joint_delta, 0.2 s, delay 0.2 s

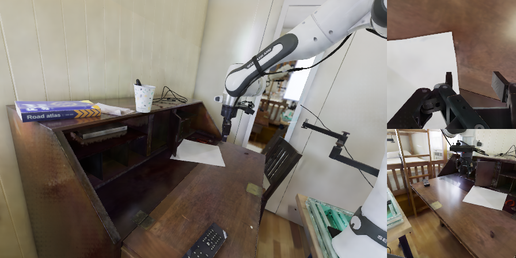R joints -10 13 -18 -122 4 133 -46, 493 -266 171, -5 0 -100, -28 96 1, 55. Camera 386 491 447, 32 -89 -33, -91 -39 17

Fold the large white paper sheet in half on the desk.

R469586518584544512415499
